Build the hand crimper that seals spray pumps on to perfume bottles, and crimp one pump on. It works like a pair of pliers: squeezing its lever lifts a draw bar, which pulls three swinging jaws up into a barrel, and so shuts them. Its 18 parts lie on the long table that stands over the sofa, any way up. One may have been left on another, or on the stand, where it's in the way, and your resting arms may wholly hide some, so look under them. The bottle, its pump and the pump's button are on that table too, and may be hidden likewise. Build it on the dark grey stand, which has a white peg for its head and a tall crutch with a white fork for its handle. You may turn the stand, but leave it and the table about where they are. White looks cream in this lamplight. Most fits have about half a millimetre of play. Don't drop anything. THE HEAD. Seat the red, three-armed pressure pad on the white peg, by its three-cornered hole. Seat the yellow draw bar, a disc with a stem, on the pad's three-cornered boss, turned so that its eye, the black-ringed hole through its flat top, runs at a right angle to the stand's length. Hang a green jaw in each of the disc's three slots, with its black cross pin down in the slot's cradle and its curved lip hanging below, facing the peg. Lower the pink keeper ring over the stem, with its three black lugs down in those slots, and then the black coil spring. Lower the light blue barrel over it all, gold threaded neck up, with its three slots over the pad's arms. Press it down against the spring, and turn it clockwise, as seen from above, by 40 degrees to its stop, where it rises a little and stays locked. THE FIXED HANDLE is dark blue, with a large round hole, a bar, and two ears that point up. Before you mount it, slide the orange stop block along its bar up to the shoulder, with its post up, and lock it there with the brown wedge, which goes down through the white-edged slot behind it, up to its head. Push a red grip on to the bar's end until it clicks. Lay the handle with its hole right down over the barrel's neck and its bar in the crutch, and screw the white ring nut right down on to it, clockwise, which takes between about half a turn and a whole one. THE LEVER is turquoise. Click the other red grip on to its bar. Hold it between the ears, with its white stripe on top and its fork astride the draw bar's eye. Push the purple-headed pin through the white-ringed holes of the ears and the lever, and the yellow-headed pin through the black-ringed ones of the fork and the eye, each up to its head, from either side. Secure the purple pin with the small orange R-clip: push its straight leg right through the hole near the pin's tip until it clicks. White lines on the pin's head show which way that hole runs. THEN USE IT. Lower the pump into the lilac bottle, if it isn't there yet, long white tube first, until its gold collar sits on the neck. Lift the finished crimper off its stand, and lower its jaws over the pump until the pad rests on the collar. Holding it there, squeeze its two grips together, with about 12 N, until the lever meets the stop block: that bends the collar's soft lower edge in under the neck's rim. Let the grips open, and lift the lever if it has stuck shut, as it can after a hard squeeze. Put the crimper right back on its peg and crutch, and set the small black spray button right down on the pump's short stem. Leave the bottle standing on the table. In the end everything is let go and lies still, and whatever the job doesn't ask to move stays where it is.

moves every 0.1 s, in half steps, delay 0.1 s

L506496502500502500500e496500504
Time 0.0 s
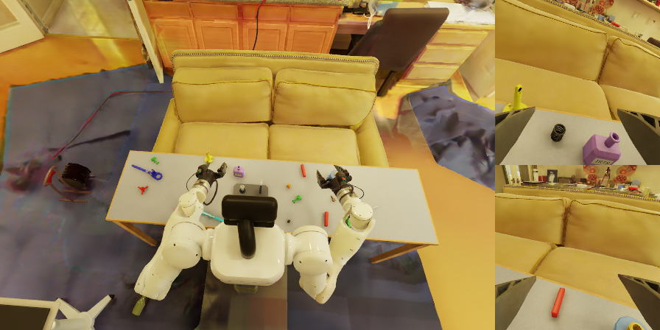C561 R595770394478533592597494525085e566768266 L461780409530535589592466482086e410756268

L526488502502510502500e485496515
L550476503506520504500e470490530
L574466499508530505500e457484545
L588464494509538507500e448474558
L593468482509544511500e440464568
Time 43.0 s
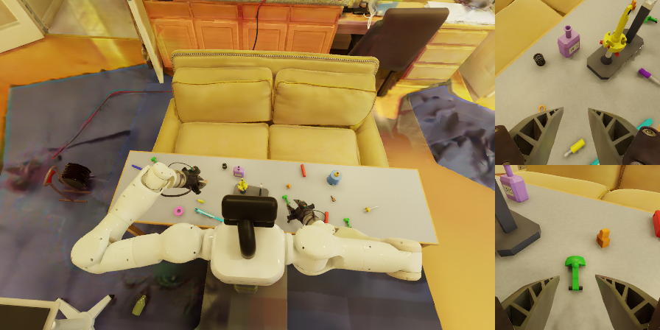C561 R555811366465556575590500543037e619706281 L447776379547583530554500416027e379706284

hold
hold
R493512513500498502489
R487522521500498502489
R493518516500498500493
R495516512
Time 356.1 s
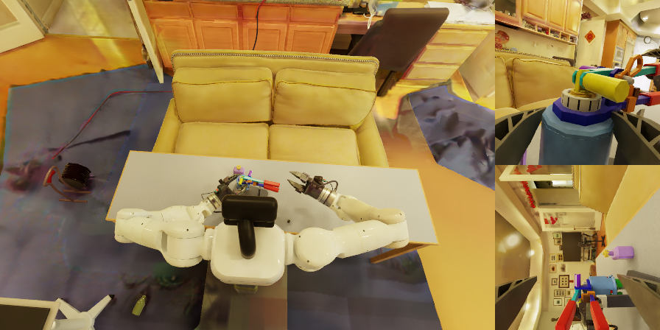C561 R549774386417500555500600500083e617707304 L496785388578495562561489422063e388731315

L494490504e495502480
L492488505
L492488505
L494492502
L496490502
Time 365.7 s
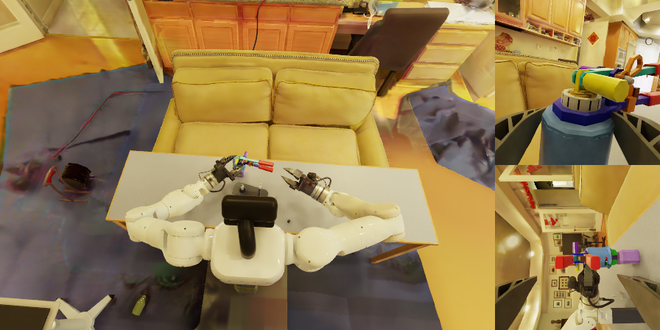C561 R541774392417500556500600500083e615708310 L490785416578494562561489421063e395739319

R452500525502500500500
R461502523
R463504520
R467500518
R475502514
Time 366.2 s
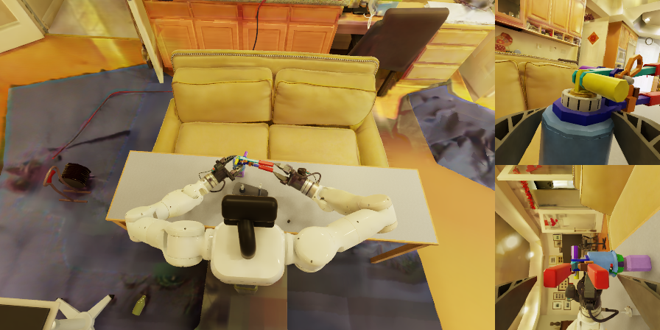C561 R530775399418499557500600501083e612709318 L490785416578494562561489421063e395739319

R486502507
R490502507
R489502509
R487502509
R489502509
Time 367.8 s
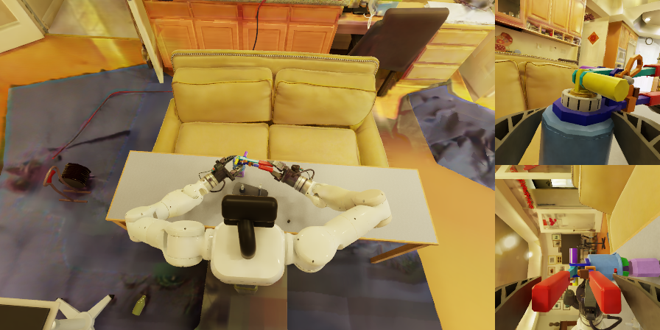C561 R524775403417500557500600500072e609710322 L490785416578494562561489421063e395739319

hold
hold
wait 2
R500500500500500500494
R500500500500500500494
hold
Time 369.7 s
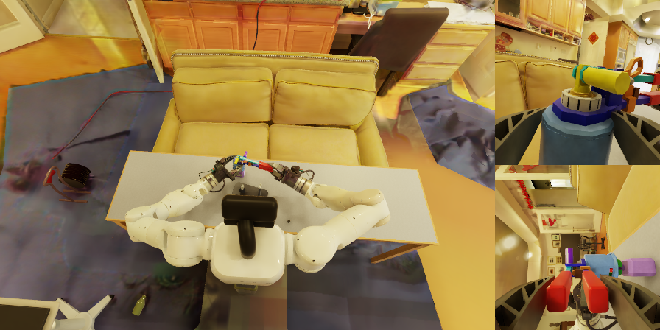C561 R524777403418500557500600500044e608712323 L490785416578494562561489421063e395739319

R498508500500500500490
R498508500500500500487
R498508500500500500489
R498504500500500498492
R498502500500500498494
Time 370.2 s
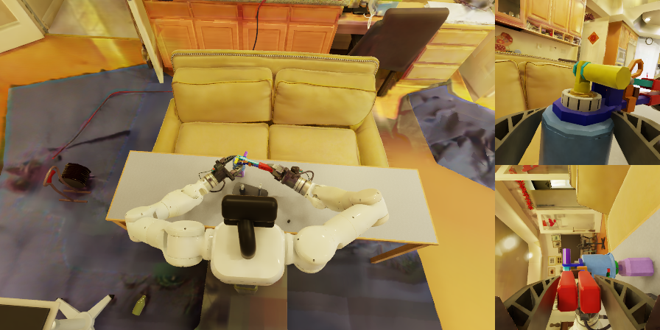C561 R524779403418500557500600499034e608712324 L490785416578494562561489422063e395739319

R500502500500500500494
R500504500500500500494
R500504500500500500504
hold
hold
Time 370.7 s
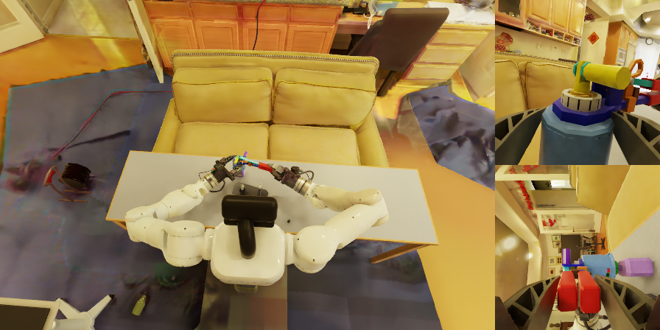C561 R524779403418500557500600499034e608712324 L490785416578494562561489422063e395739319

R500500500500498500514
hold
R500494502
R500490500500500500496
R500486500500500500504
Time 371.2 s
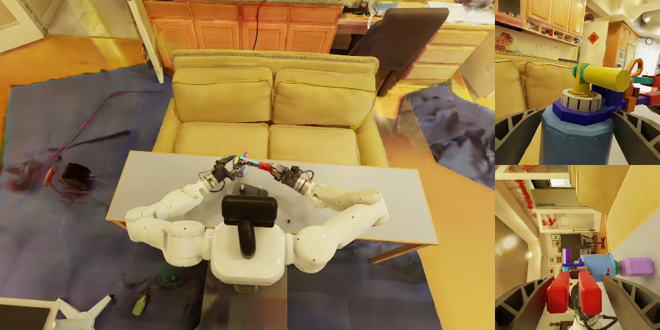C561 R524778403417501556500600499046e608712324 L490785416578494562561489421063e395739319

R500488500500500500505
R500488500500500500513
R500488498500500500510
R502488498500500500514
R502492500500500500510
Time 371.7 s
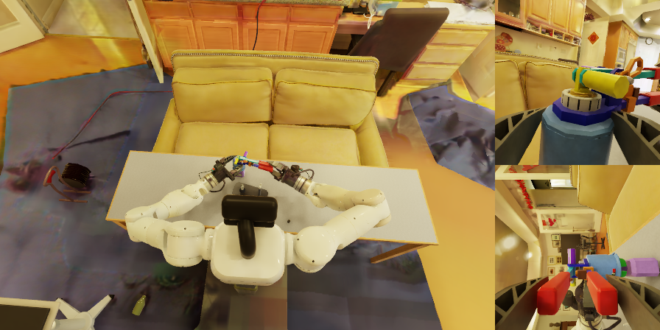C561 R523776403418501557500600499061e609711323 L490785416578494562561489421063e395739319

R502496500500500500520
R502498500500500500515
R502496500500500500508
R500494500
R500494500
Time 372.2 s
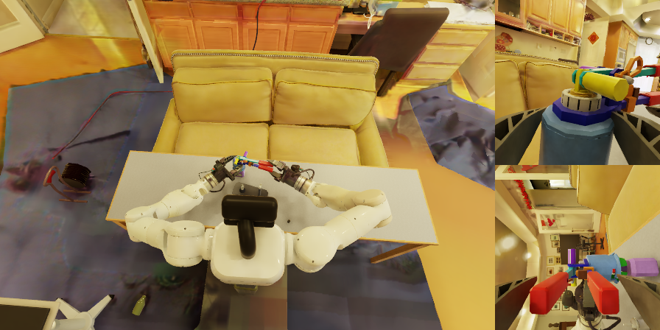C561 R524775403418501557501600499083e610710322 L490785416578494562561489421063e395739319

hold
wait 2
R523500482
R548500467
R562502462
R560500462
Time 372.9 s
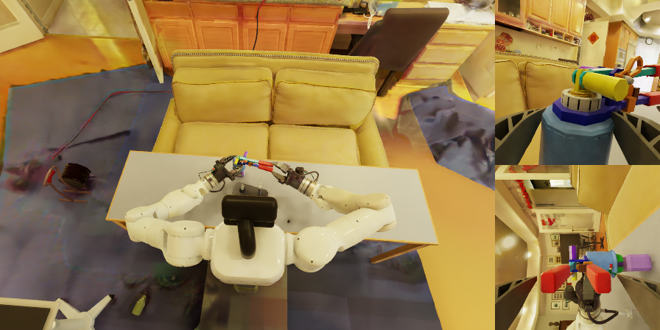C561 R530775398417501556501600499083e612709318 L490785416578494562561489421063e395739319

R537500478
R537504482
R542504475502498502500
R547510477
R531510484
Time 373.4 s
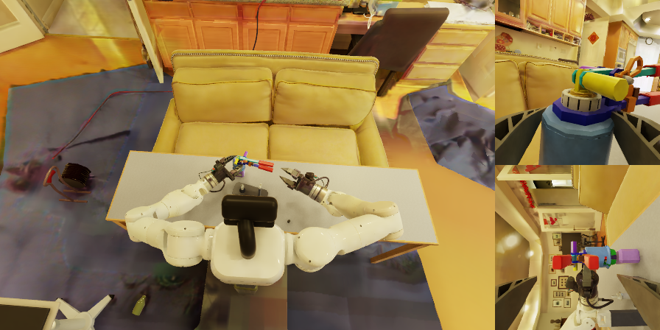C561 R541775391417500556500600500083e615708311 L490785416578494562561489421063e395739319

R525506488
R521506489
R521506489
R517506489
R516504493
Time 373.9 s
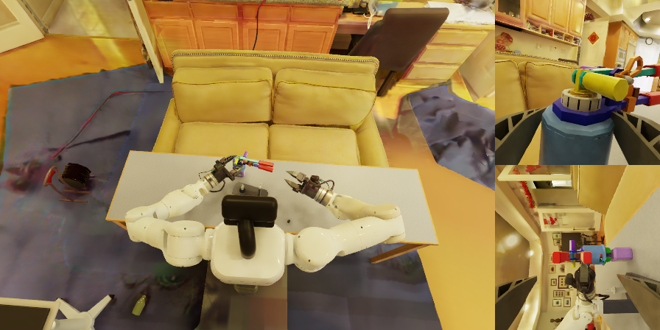C561 R547777388417500556500600500083e616708308 L490785416578494562561489421063e395739319

R514504493
R514504493
R514504493
R512504495
R506504498
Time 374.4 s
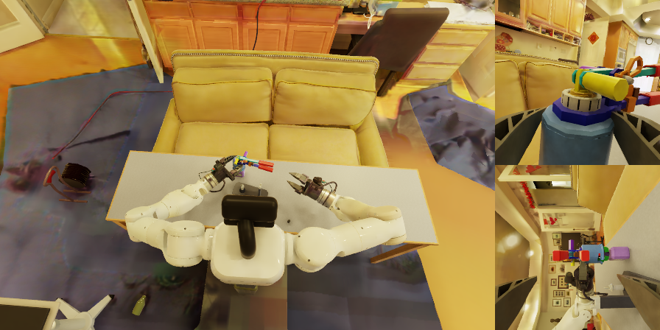C561 R550777386417500556500600500083e616708307 L490785416578494562561489421063e395739319

hold
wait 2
L500492500
L502482500
L502476500
L504470500
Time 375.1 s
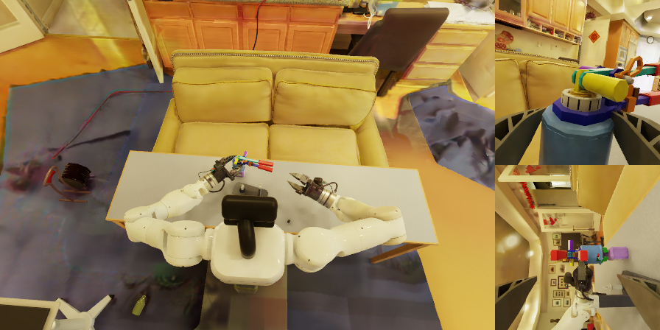C561 R550778386417500556500600500083e616709307 L490784416578496562561489422063e394738318

L504472502
L506476502
L504480504
L504480504
L504480504
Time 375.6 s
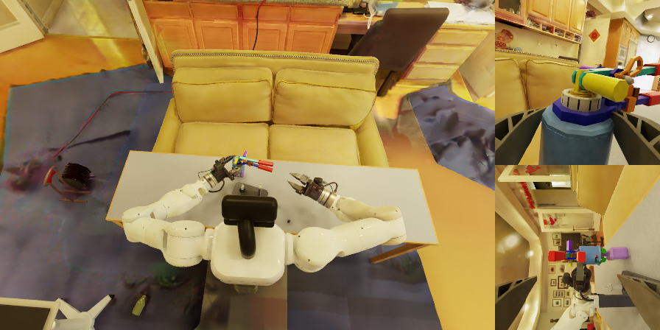C561 R550778386417500556500600500083e616709307 L490783415578497562561489422063e393737318

L504480504
L504484502
L502490502
L502496502
L500498500
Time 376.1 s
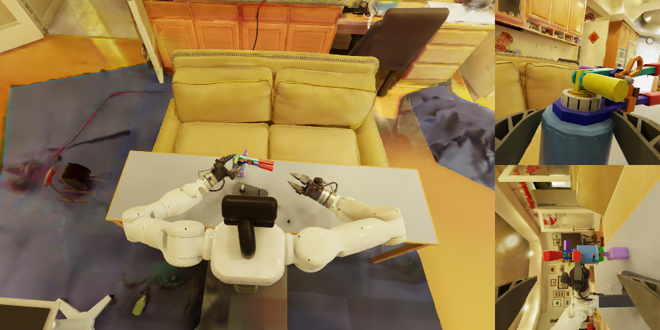C561 R550778386417500556500600500083e616709307 L490781416578495562561489422063e393737318

hold
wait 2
L500490500
L500480502
L502470502
L502466502
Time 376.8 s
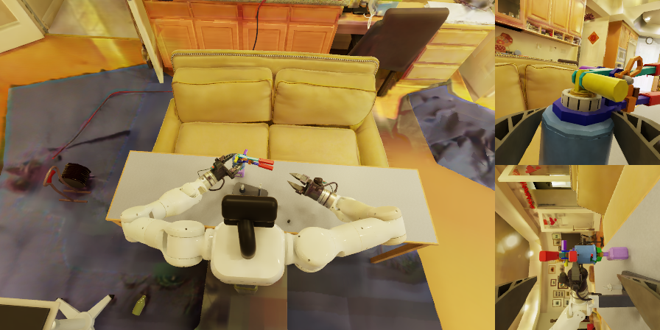C561 R550778386417500556500600500083e616709307 L490778416578495562561489422063e392735317

L502456500
L502448500
L504466500
L504488500
hold
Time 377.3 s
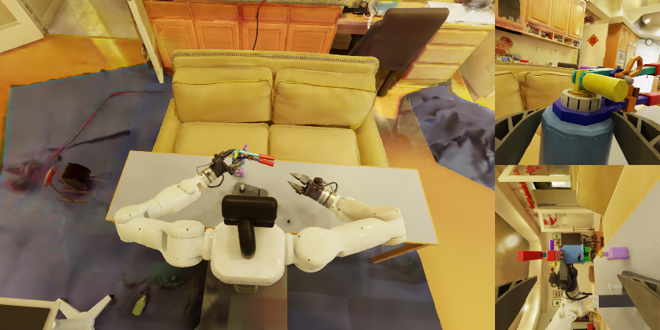C561 R550778386417500556500600500083e616709307 L490770416578494562561490422063e389731316

hold
L506502470
L512504439
L513506451
L513504451
L510502439500498500490
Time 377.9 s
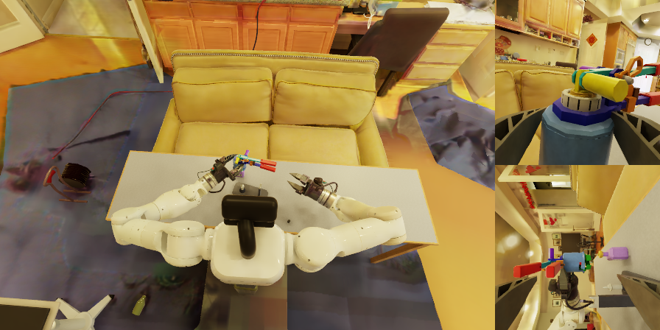C561 R550778386417500556500600500083e616709307 L491769407578494563562490422063e387729313

L514506445
L515504449
L507502451
L511504449
L510502465
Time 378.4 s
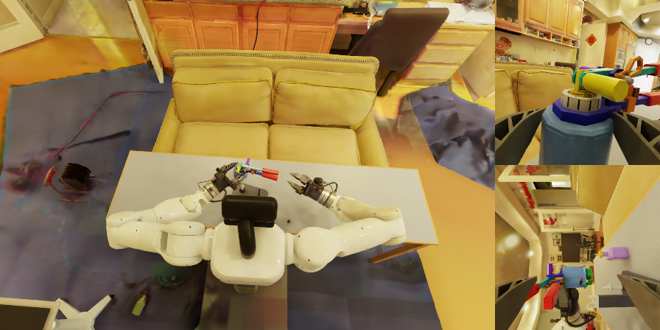C561 R550778386417500556500600500083e616709307 L494770394578495563562490422063e385726309

L506506474
L504510474500498500490
L504512476
L505508480
L503510488
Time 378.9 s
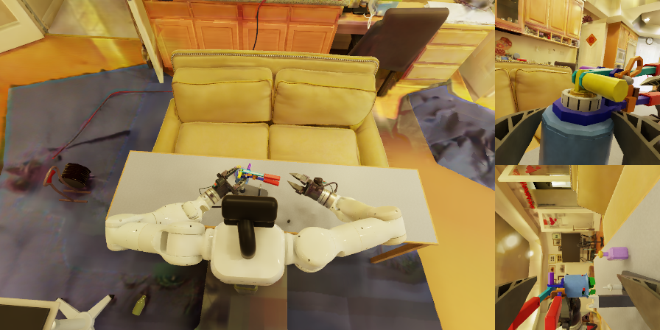C561 R550778386417500556500600500083e616709307 L495772390577495563563490423063e384726308

L501514492
L502518496
L500520498
L500512496e503512492
L500506496e501508490
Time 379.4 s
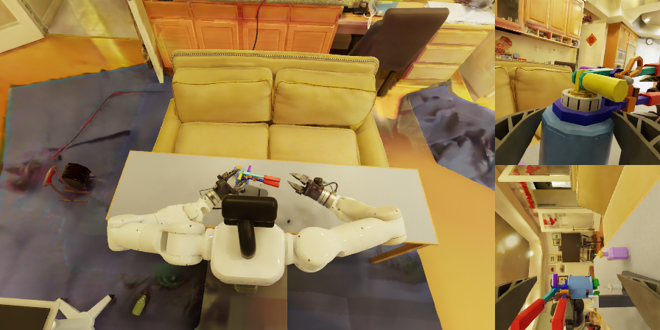C561 R550778386417500556500600500083e616709307 L495774389577494563563490423063e385728308

hold
hold
L502504496
L502504496
hold
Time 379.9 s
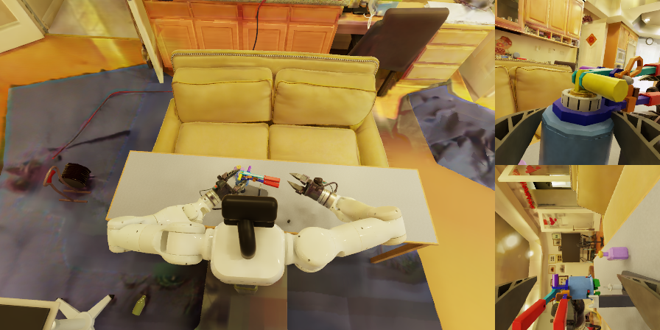C561 R550778386417500556500600500083e616709307 L495775389577494563563490423063e385729307

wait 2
L502508498
L502514498
L500520500
L498520500
L498518500
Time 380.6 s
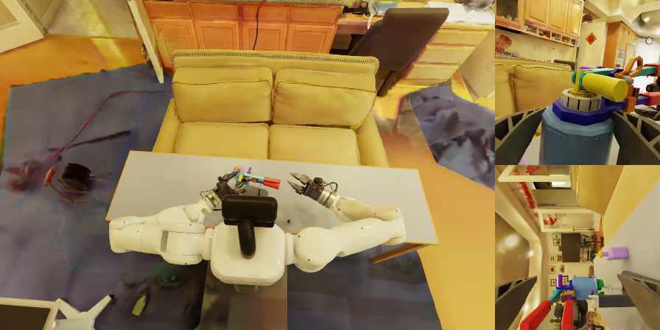C561 R550778386417500556500600500083e616709307 L495778388577495563563490423063e386731307

L500510500
L500510500
L500512500
L498516498
L498514498e507516489
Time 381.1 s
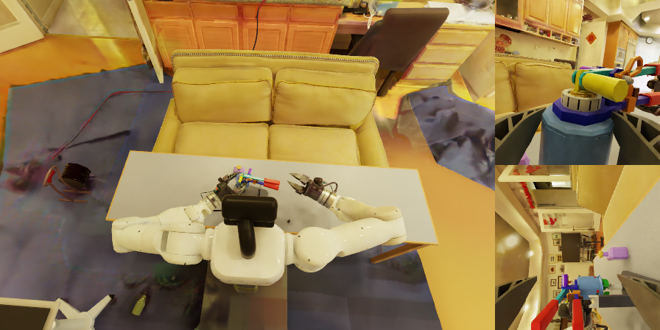C561 R550778386417500556500600500083e616709307 L495781388577495563563490423063e387733307

L500508500e505514490
L498502504
hold
hold
hold
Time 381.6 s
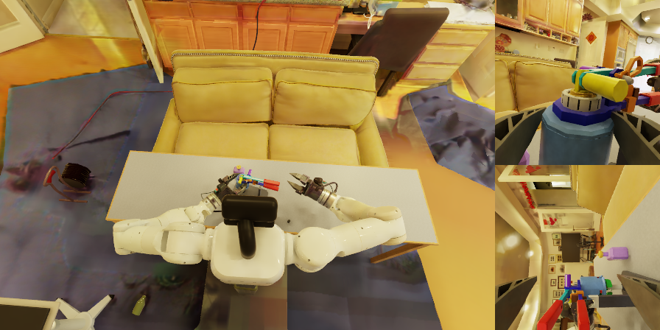C561 R550778386417500556500600500083e616709307 L495783388577495563563490423063e388735306

hold
L500502500502502498490
L500504500
L496508502
L498510500
L500512498
L502514498
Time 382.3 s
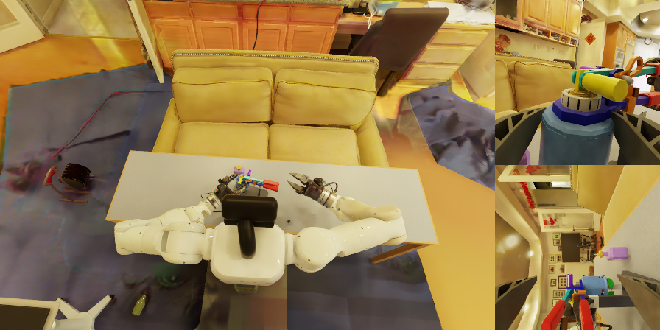C561 R550778386417500556500600500083e616709307 L495785388578494563562490422063e389736306

L502514498
L500514498e507516487
L500514498e507516485
L498514500
L500514498
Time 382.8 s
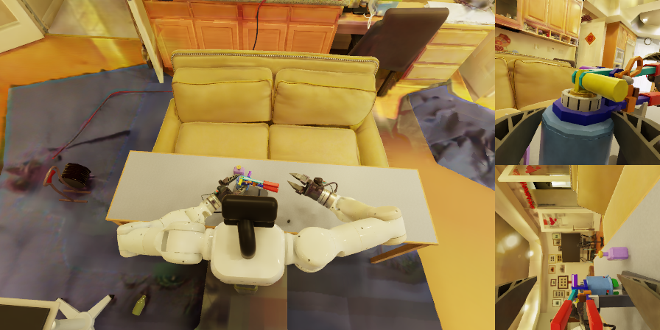C561 R550778386417500556500600500083e616709307 L495788388578493563562490422063e390739304

L500514498
L500510498
L500510498
L500508498
L500500500
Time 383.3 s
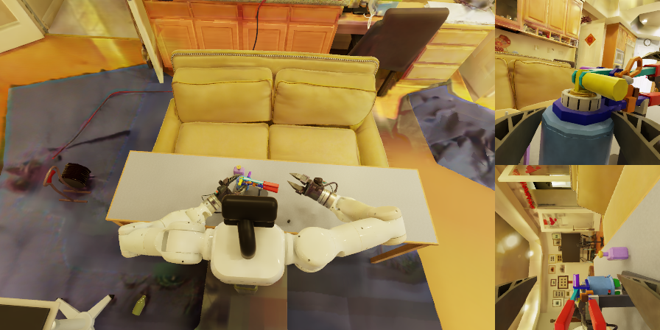C561 R550778386417500556500600500083e616709307 L495789388578492563562490422063e391741304

L500500500500500500490
hold
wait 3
L500504500
L500504498
L498506498
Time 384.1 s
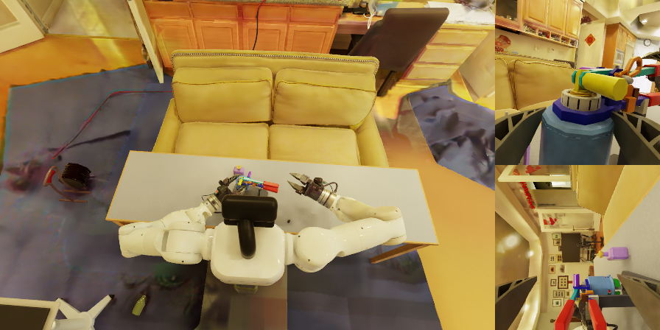C561 R550778386417500556500600500083e616709307 L495789388578492563562490422063e391741304

L498508498
L500506498
L500506498
L500506498
L500506498
L500506498
L500506498
L500504498
L500504498
L500504498498500500517
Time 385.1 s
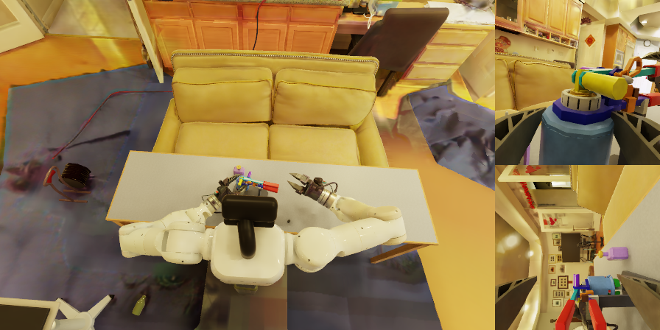C561 R550778386417500556500600500083e616709307 L495789388578492563562490422063e391741304

L500504500500500500517
L500504498500500500514
L498498500
hold
hold
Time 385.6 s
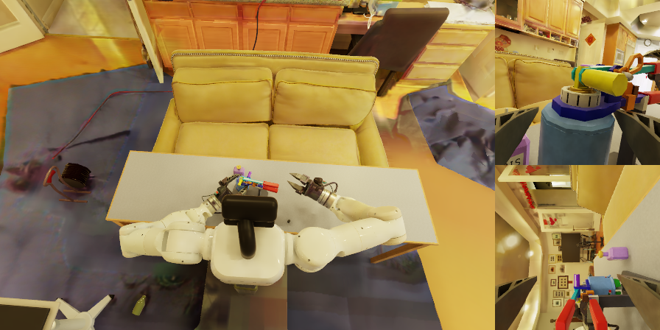C561 R550778386417500556500600500083e617708306 L495789388578492563562490422079e391741304

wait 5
R503512484511496479460 L479502483
R506524466521494456460 L458504467
R509524461525494448470 L449510457
R505522460527492448489 L449506455498500502500
R505522460529488448500 L437496486489500519500
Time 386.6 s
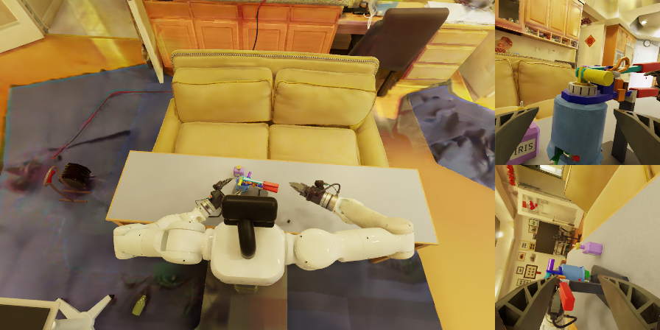C561 R552785377418523552537591518040e619706291 L485790381577492563562491422079e386731302

R503522460529484448500 L427484517480500535500e451378493
R504518464529478450500 L420462539479502542500
R505520462527476450500 L425456541477506544500
R507522461525472450500 L434460538481506539500
R503522458523468452500 L446464536484506533500
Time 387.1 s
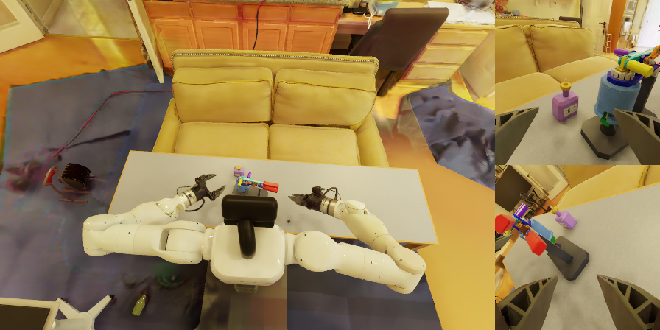C561 R553793365424548545565561545040e618708271 L464786388574531560564497423079e379705300

R503524458521464455500 L475478518493504516500
R505528456519462455500 L497484510
R505528456517458459500 L504500498
R503526454515456461500
R503526456514452463500
